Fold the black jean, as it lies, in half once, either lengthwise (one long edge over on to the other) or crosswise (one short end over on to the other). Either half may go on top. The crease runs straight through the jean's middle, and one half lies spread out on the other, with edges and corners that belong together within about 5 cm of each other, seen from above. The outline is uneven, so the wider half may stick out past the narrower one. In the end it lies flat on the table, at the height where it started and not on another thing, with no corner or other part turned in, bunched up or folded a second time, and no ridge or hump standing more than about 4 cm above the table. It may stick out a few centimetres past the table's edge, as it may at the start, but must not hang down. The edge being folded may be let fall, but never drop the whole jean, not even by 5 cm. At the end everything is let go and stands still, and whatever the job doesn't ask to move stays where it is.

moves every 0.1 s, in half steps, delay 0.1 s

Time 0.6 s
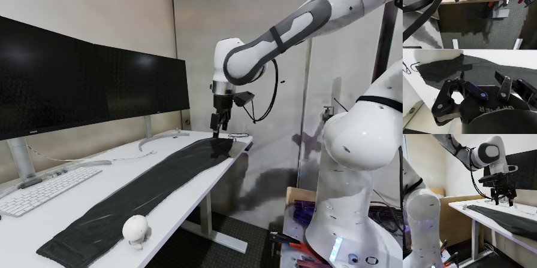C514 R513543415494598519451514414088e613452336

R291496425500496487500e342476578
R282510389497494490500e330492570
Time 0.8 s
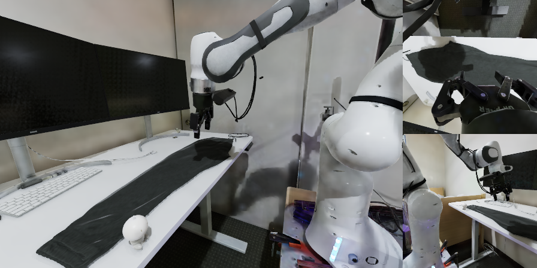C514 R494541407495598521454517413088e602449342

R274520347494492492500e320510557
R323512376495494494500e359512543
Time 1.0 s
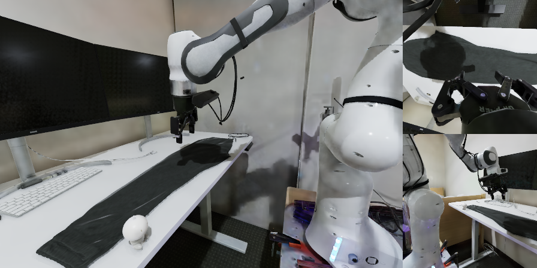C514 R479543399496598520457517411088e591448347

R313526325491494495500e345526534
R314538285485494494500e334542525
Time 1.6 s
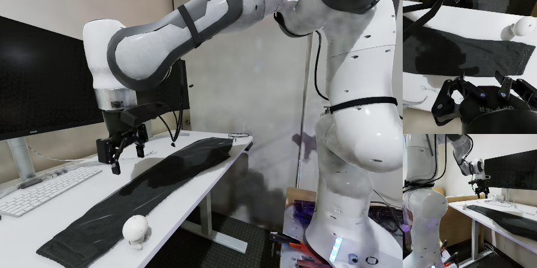C514 R446550358496599514464511407088e564453351

R407540263478498492500e372572486
R430534307481502492500e392566485
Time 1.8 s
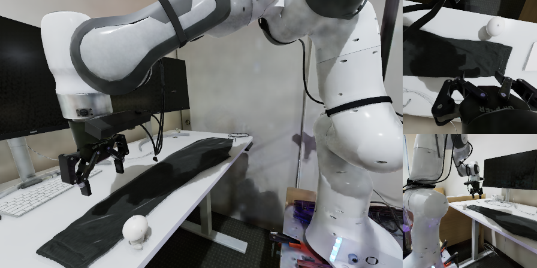C514 R437554335497600507466506406088e554458350

R450522376486502493500e421552489
R465508441492504494500e451536497
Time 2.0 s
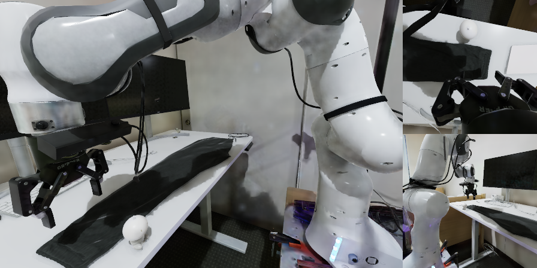C514 R433557321498600503467502406088e548461348

R476496483496504495500
R483490501
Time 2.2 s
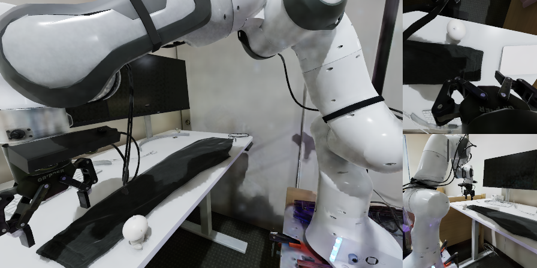C514 R431559314499600500467500406088e543464348

R490488503
R494488502
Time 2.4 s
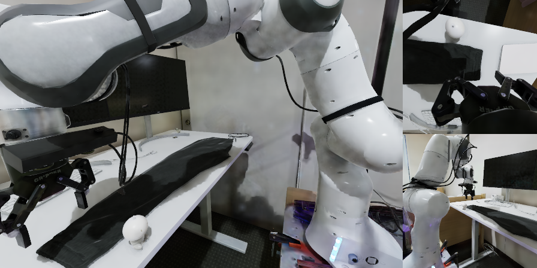C514 R429559314500600500466500406088e542465348

R497490503
R496494501
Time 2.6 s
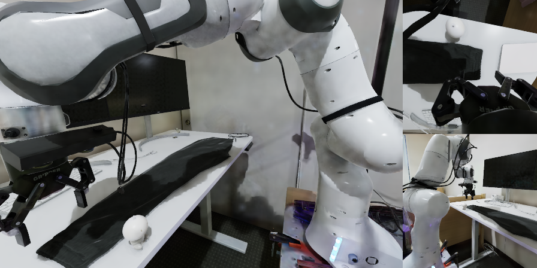C514 R429558314500600500466500406088e542465348

R497498500
hold
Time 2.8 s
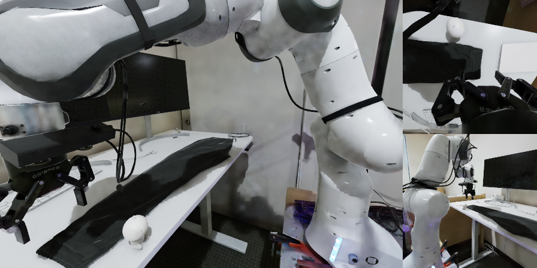C514 R429558314500600500465500406088e542465348

hold
hold
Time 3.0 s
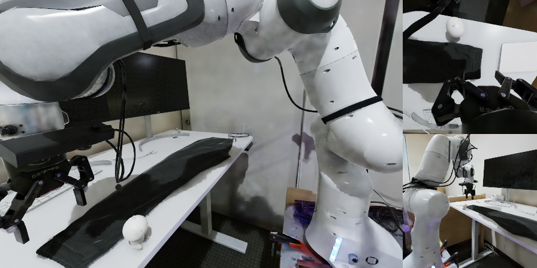C514 R429558314501600500465500406088e542466348

hold
hold
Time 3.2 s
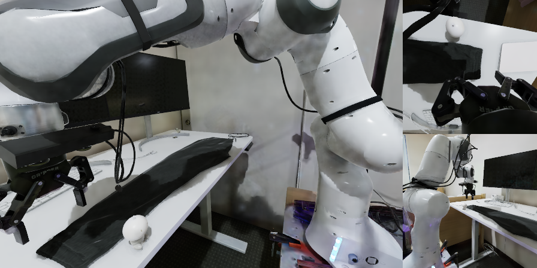C514 R429558314501600500465500406088e541466348

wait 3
R496520495501500502460
R492538491501500502460
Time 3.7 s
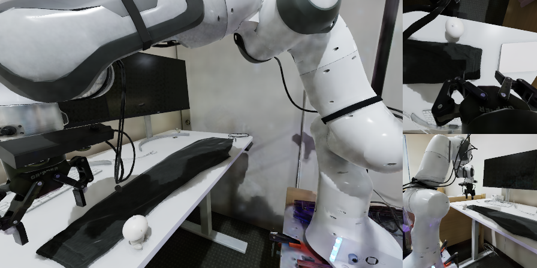C514 R429558314501600500465500406088e541466348

R492540491501500502460
R488548489500500503465
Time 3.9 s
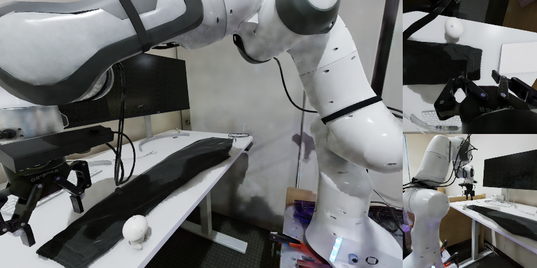C514 R429560313502600500465500406069e541466348

R487546490501498504475
R488542492501498504486
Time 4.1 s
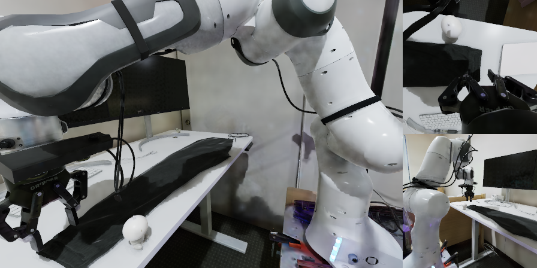C514 R429563313502600499465500406048e539468348

R489538493
R492528496
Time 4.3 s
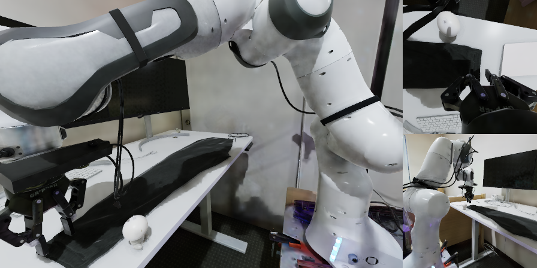C514 R428566312502600499465500406039e538469348

R492524499
R492522499
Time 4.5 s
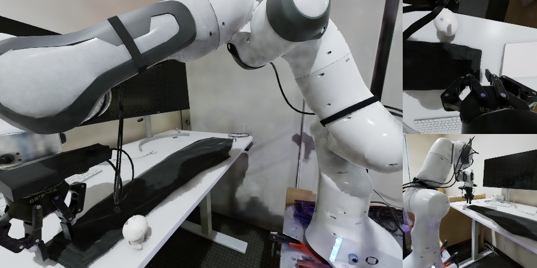C514 R428568312503600499465500406039e537469348

R493524501
R494526499
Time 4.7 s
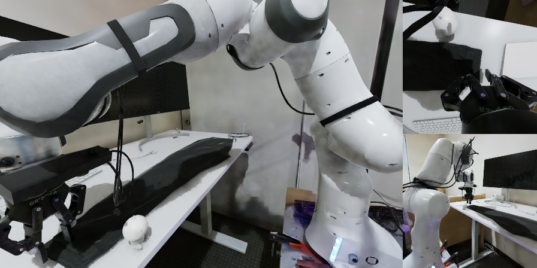C514 R428569312503600499465500406039e537470348

R494524499
R496520501502500506461
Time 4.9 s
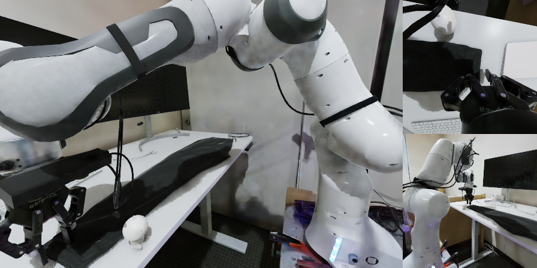C514 R428570311503600499465500406039e536470348

R496514501502500506461
R497510503502500506465
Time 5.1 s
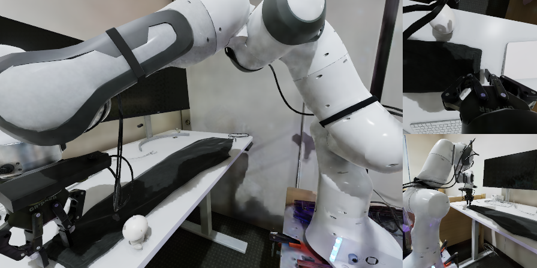C514 R427571311502600498465499406030e536471348

R498508504504498505475
R500508503504498505486
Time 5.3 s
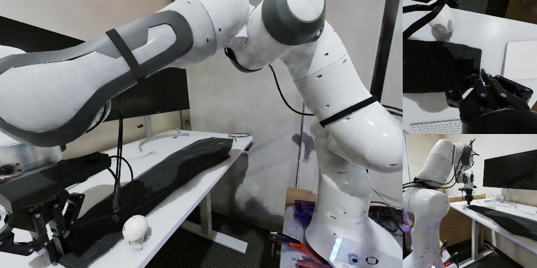C514 R427571311502600498465499406012e536471348

R500508503504498505492
R500506503503498503492
